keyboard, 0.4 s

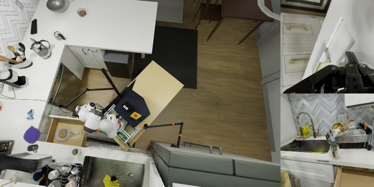R -729 1858 222, -53 79 -31, 19 -24 -95, 0. Camera 1781, 0 96 28, 100 0 0

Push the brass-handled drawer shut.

> a4 f1 s27
